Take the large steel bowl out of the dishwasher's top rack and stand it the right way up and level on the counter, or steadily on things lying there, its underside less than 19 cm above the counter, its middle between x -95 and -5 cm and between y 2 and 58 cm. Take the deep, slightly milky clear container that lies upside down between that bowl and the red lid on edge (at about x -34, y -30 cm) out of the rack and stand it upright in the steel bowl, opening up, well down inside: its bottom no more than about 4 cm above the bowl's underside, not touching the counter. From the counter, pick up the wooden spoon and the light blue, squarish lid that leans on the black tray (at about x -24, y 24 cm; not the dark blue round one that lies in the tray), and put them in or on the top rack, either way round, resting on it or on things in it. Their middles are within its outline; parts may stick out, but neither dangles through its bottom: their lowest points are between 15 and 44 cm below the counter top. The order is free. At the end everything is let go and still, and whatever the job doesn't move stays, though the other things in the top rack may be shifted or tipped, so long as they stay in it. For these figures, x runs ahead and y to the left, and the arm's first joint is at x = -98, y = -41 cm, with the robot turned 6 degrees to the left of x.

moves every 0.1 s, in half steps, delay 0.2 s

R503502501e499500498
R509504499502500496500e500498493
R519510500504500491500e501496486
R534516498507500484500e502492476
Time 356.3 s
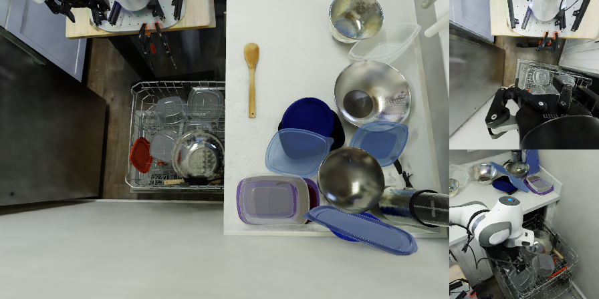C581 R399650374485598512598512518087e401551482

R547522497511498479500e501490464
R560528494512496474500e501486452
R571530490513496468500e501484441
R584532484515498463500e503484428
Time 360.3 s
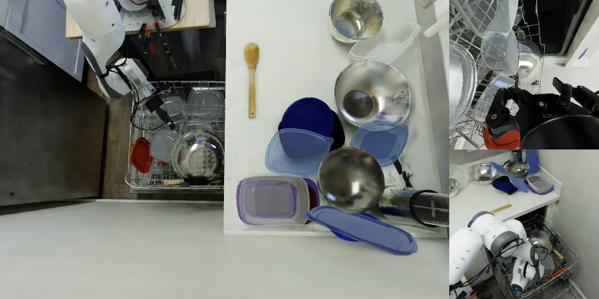C581 R447741309558538428521407469087e417600381

R494508490499502505500
R495506491499500505500
R495506491
R496508493
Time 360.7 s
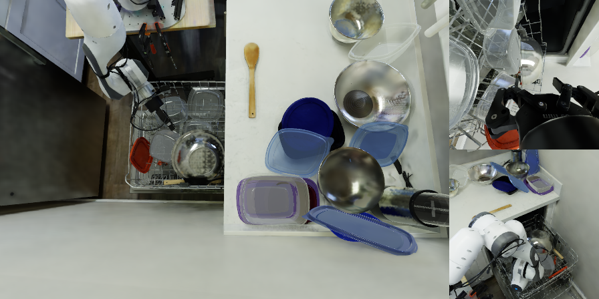C581 R446742308557538427522408469087e417601381

R498508497
R499506498
hold
hold
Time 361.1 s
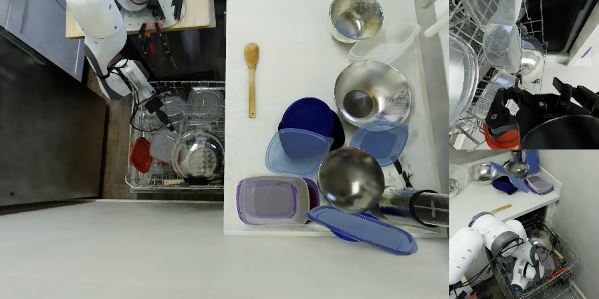C581 R445743307556539427523408469087e418602381

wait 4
R516512488
R531526474
R542536461
R547544455
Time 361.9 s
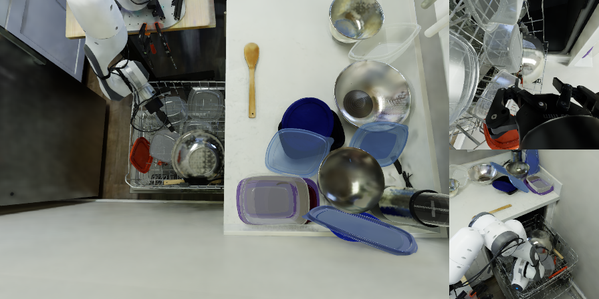C581 R446744306556539427524408469087e419603381

R546540456e492550484
R538536455e486546485
R531524458
R523516458
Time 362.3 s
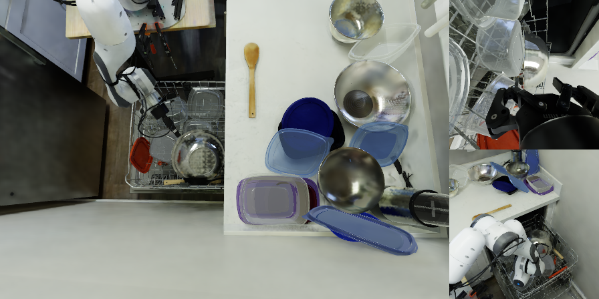C581 R452748301556540428525408469087e421608380

R517506462
R515502467e470514490
R510490475500504496500e464504491
R507478481499504494500
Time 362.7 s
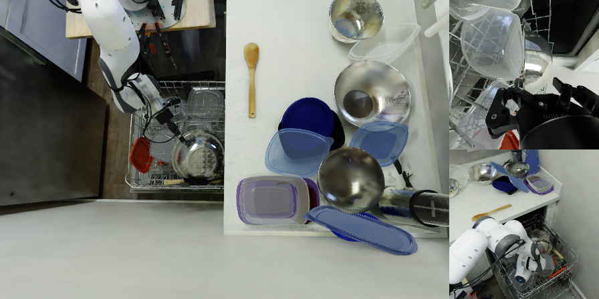C581 R456751296556540428526408470087e421612379

R502466485496502493500
R503456486494502494500
R509438485493500493500
R516420481489500490500e461456505
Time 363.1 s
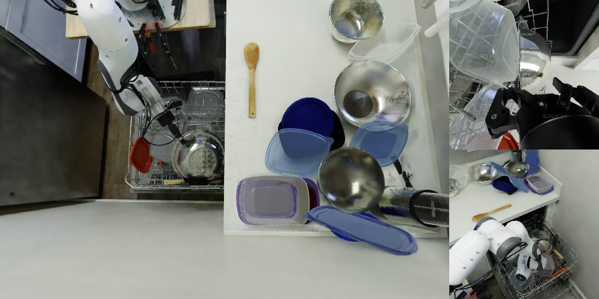C581 R457749293556539427524408469087e419612378

R518408480487500489500e456450505
R516404483487500489500
R510408489486498488492
R510408489484498486492
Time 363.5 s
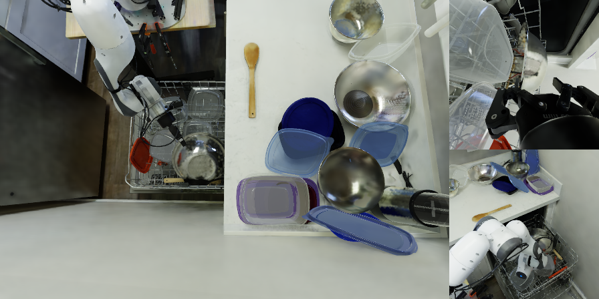C581 R460743290556534425521406473087e417609378

R513412490482496485482
R517416490481496484488
R519424489482496485477e461478501
R520432490482496485486e460486499
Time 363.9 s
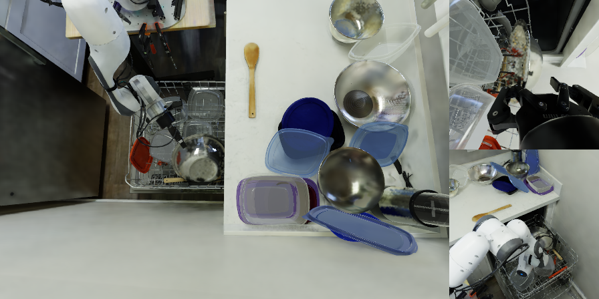C581 R461735286557529423517404477072e414606379

R513442494483498487473
R506450499486498488483
R502460503489498490470
R501466509490496492477
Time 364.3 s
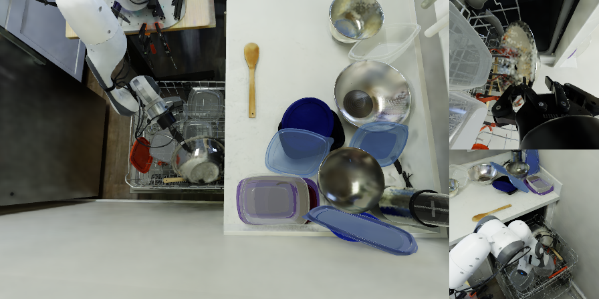C581 R463730284558522422513402482050e412606378

R499462510490496492462e463486501
R500456512491496494472e460480503
R493438511493498493476
R484422512494498494482
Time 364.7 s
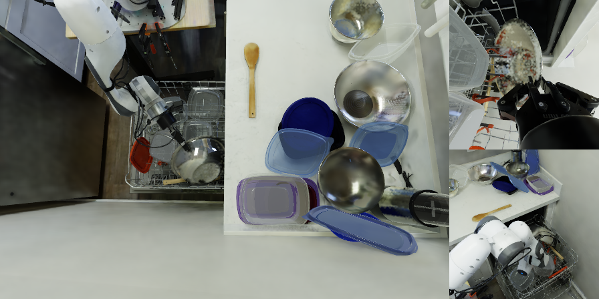C581 R463728284558520421512402484020e411605378

R471392513493498497484
R454364514495498499485
R443340514496498500485
R440360513
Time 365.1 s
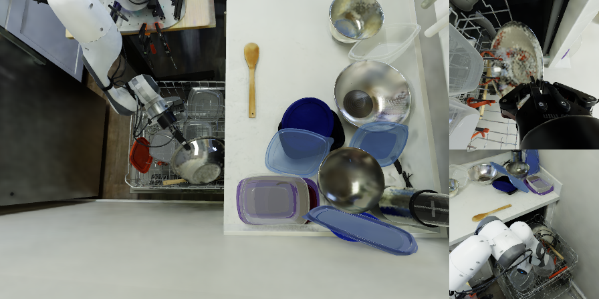C581 R465724284559518422510402485014e408603379

R431352514499500503490
R431348521505500504490
R500500500500500500490
R500500500
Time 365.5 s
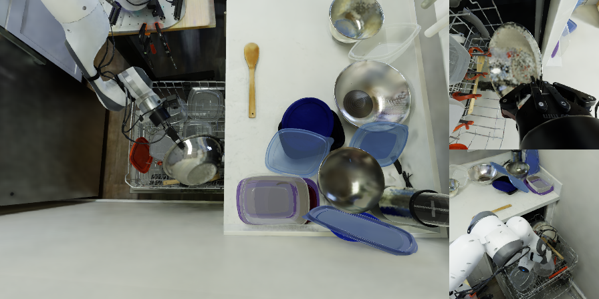C581 R462711283559518422511402486012e406593383

R501506502
hold
hold
R497494502
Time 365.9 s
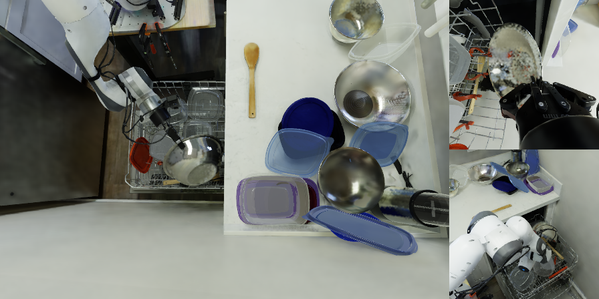C581 R462712283559518422511402486012e407593383

R497492502
R497490502
R501498506493500497490
R506506510489500493490
R508510514484500489490
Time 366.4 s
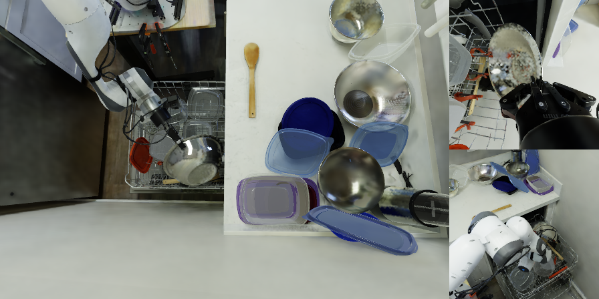C581 R462712283559518422511402485012e407594382

R510512517482500485490
R507496512484502486490
R504472502488502488490e476506496
R500438496492502491490e474472511
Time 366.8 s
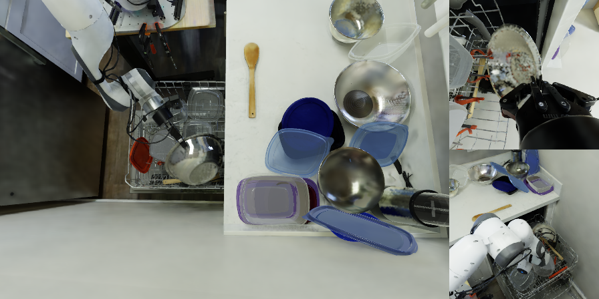C581 R463716285560514421509401490012e406597381

R498406492493500493490
R479372496498500497490
R464348506503498501490
R450336519509498504490
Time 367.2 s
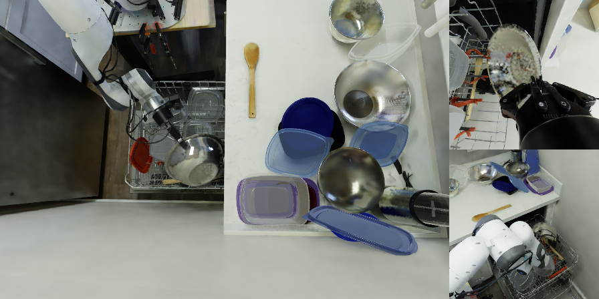C581 R463713284559510420507401492012e404596382

R463368525508496502490
R463370535511496503490
R482410536509494499490
R494440532508494498490
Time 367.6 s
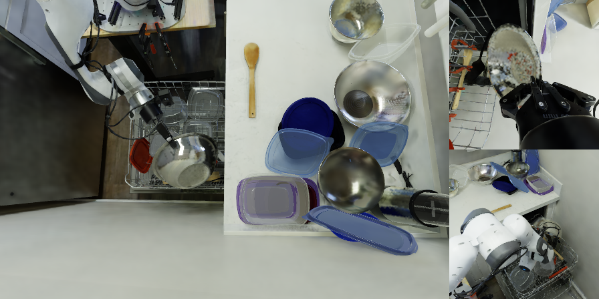C581 R456695282558513419511401491012e402583389

R502462527506494494490
R507476519503496493490
R508480514503496493490
R508478509503496493490
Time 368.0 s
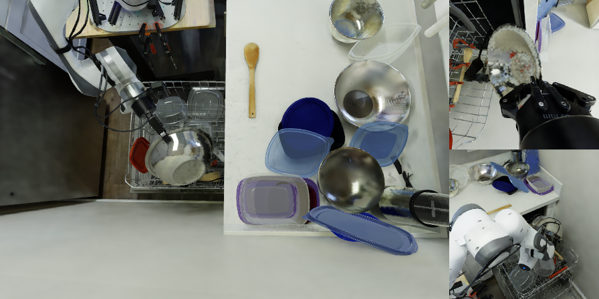C581 R453688285558517420513401489012e402575395

R507476507501496495490
R503478505
R500484504
R499492503
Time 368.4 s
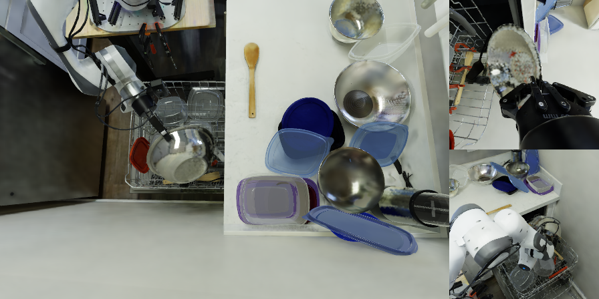C581 R454687286559516421511401487012e402574395

hold
R502504499
R502506499
R501504497
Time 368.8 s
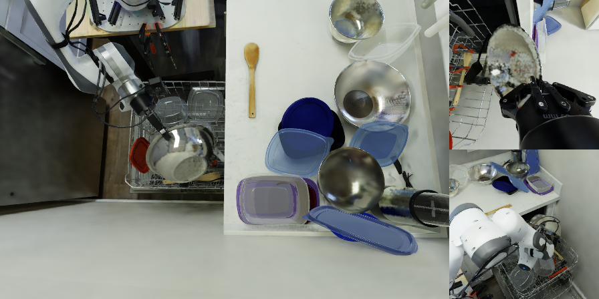C581 R454685287560516421510401488012e402573397

R501504497
R501504497
R493476507515494498490
R485446518528488497490
R477416528541484494490
R471388529545484494490
R471380537546484495490
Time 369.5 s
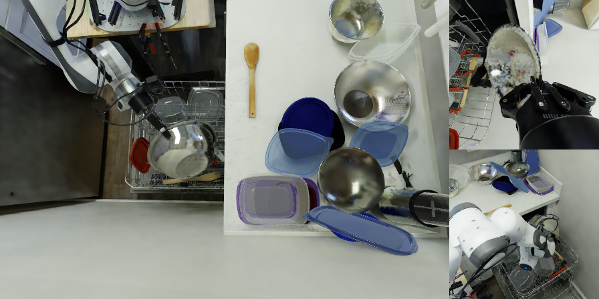C581 R454684289563522426509403479012e401570399

R475386543549484496490
R483400553550486498490
R492412556551486499490
R500422558550488502490
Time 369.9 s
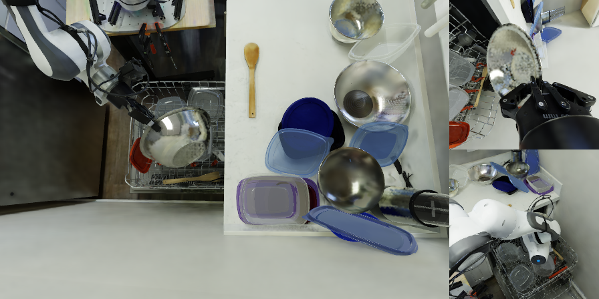C581 R450668292571536440511410458012e401560412

R508430559551490504490
R518438560551492507490
R528442561551492507490
R540448565550492509490
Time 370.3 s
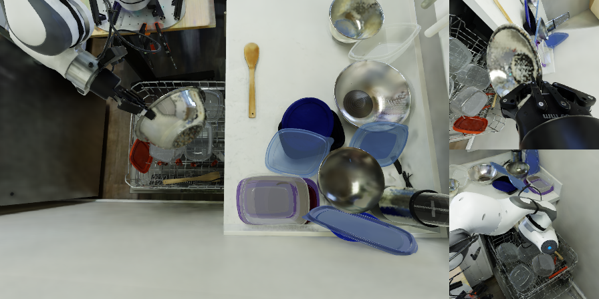C581 R449657300574552457518424438012e403554423

R550450566551490511490
R556452564552490513490
R560450560552490513490
R561452559551492514490
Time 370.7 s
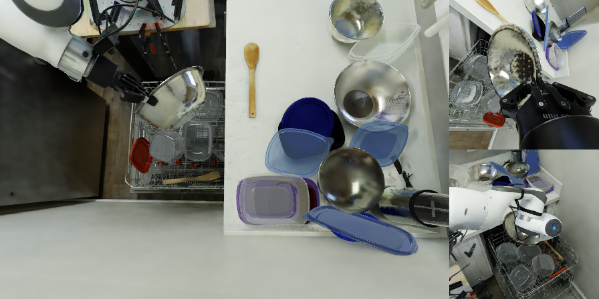C581 R453650309570567475527443422012e405551430

R562456556551492514490
R567460560549494515490
R571464562549494515490
R575470565545494517490
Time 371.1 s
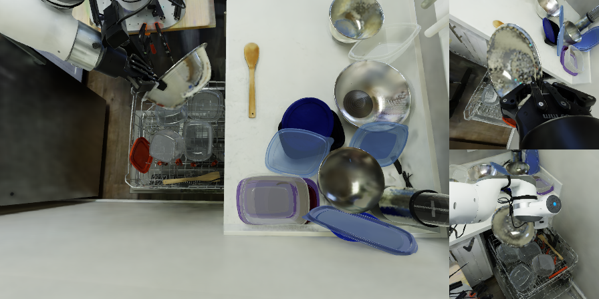C581 R460645319564577496535466412012e407551433

R576474566544494518490
R561480547533496512490
R563486546532498511490
R564490548533498512490
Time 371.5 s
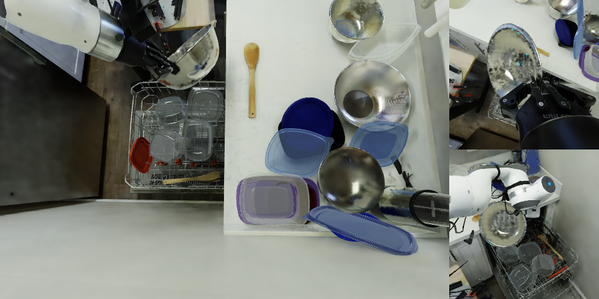C581 R470642330555583513539489409012e409551433

R559494543530498510490
R567496548529498513490
R573496554529498513490
R570496553529498513490
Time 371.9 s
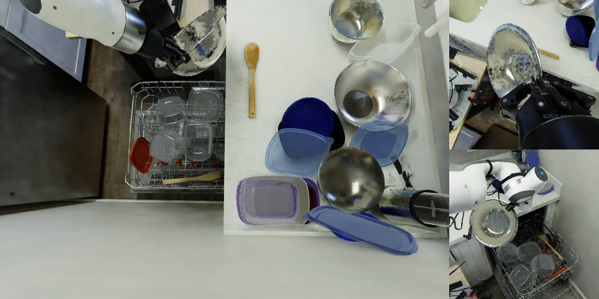C581 R477641338548585523539503408012e410551433

R577498556527498514490
R578500558527500517490
R579502560527500517490
R581504563527500517490
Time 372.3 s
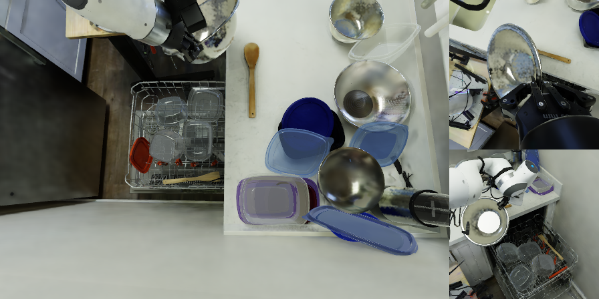C581 R486642347540586531538515409012e412551432

R581504563527500517490
R581506563527500517490
R563502546522500513490
R565502545522500513490
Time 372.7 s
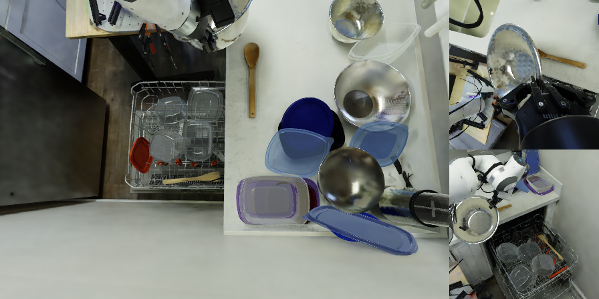C581 R496643357532587538535527410012e415552431

R567502548522500513490
R575504557524500516490
R564502548521500511490
R568504550522498513490
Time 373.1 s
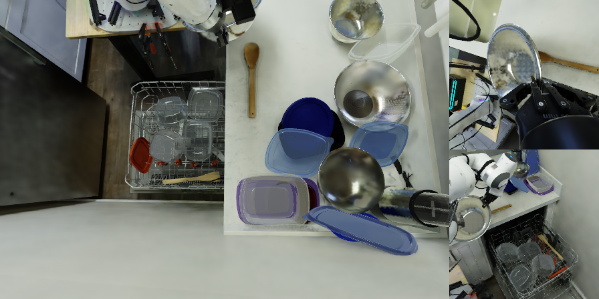C581 R504645365526587543531535411012e417553428

R567504553523500514490
R574504560525500518490
R564502548522500513490
R568504550523498514490
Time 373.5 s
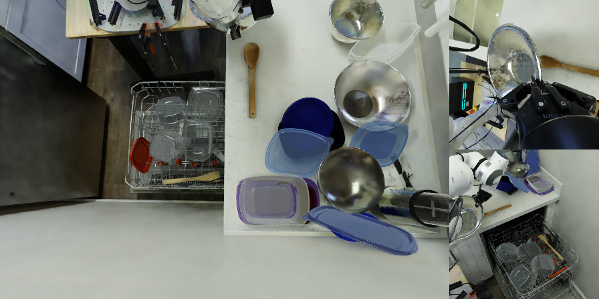C581 R512647373520586548527542413012e421555425

R569504552524500516490
R576506559525500518490
R564504548522498513490
R567512548522498513490
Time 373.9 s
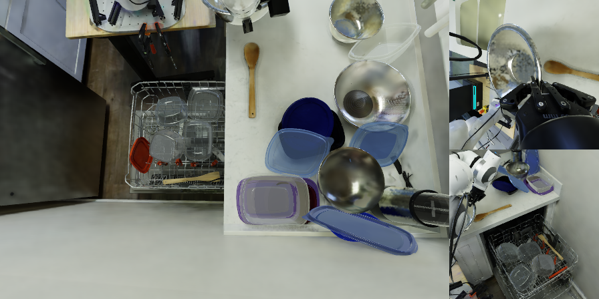C581 R521648381513584553522549416012e425558421

R568520550523498514490
R565522549523500514490
R566540547521498511490
R560552541520498509490
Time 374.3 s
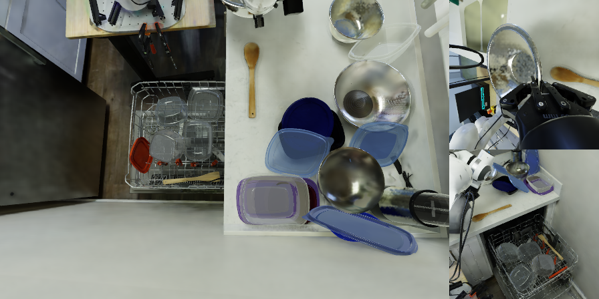C581 R529650388508582557517555419012e430562417

R551550530516498507490
R542552519514498503490
R540548511510500501490
R536544506507500500490e537534484
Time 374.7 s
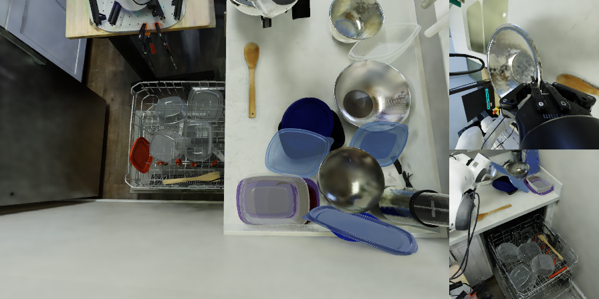C581 R535657394504579562515560422012e435567413

R533538504506500499490
R531532505
R530526507505500497490
R527524507507500496490
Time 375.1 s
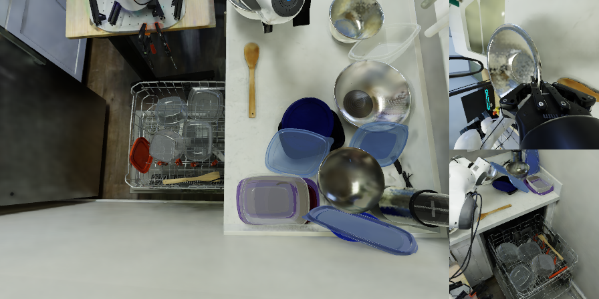C581 R537663395503578562514561422012e438570411

R525520506507500496490
R522522505508500498490
R522524505508500498490
R520522506505500497490
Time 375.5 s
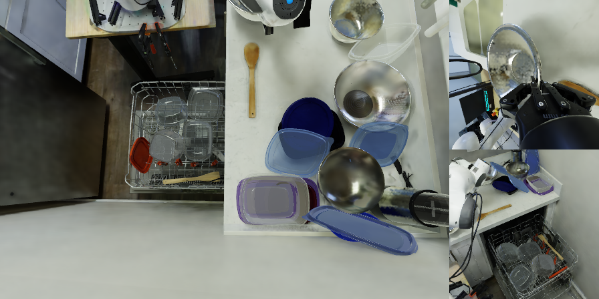C581 R538666395503578562514561422012e439571411

R522518505505498497490
R519514505505498497490
R518512506505498497490
R516510504505498497490
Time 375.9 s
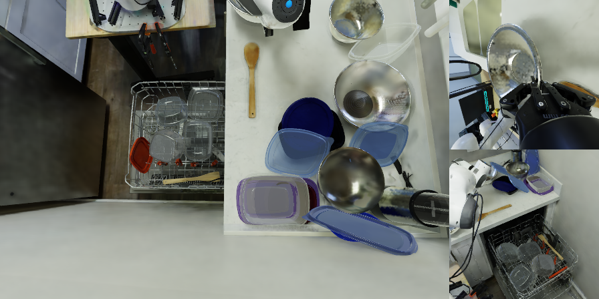C581 R539667395503578562513562422012e440572410

R516510504505498497490
R516508504505498497490
R515504505507498496490
R508502502505498497490
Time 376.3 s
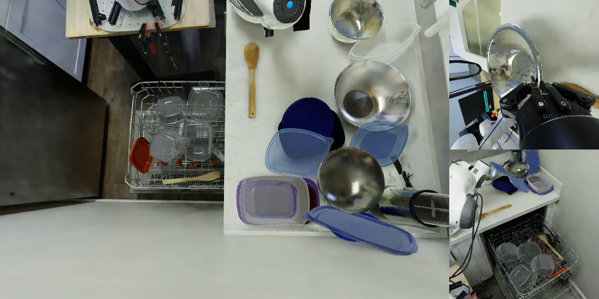C581 R539668395503578562513562422012e440573410

hold
hold
R494498501
R494496501
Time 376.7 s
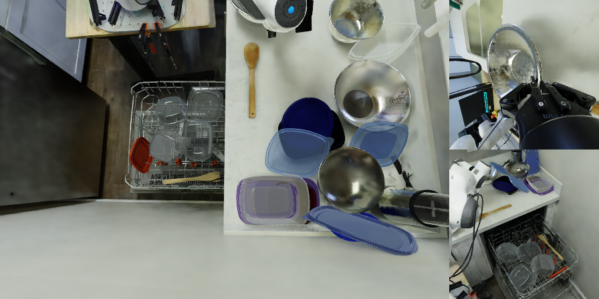C581 R541669396504577564515563424012e442574410

R494496501
R494496501
R495496503
R495496503
R497496502
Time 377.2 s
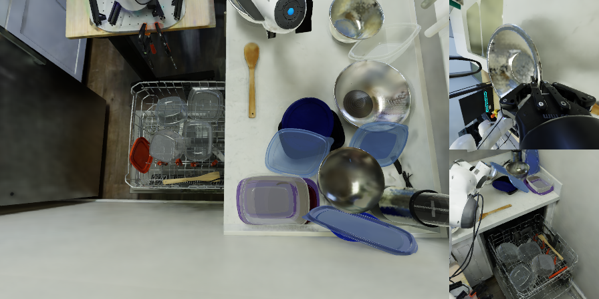C581 R541669396504576564515563424012e442574410

R497496502
R498496501
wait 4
R498498501500500500528
R498498501500500500528
R498500501500502500528
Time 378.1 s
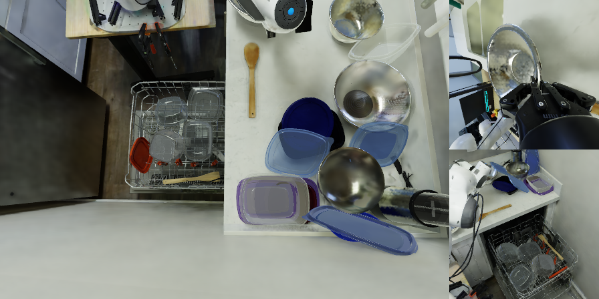C581 R541669396504576565515563424012e442574410

R500502500500502500519
R500506500500502500510
R500508500
R500508500
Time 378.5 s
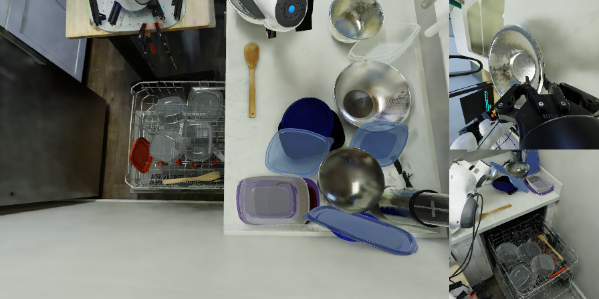C581 R541668396504576564516563424039e442574410

R500508500
R500508500
R500508500
R500506500
R502506499
R503504498
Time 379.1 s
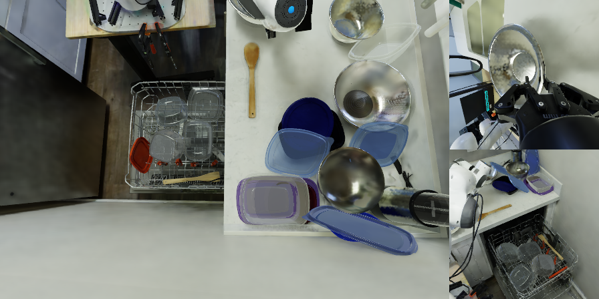C581 R540668396503576565515564424040e442574410

R504484484500502500510
R504466467497502499510
R490446450498486501511
R477430439498470504500
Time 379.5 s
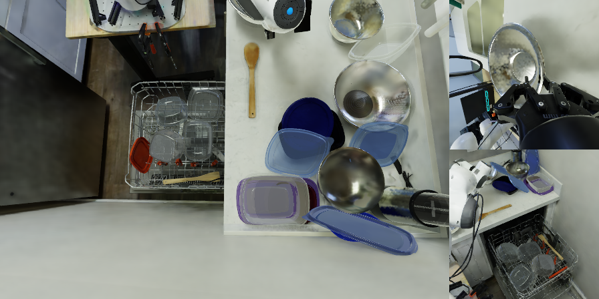C581 R540668395504576565515564424046e441574410

R447440441498458504510
R429460445498452504507
R432482457498458504506
R421498466499460503507
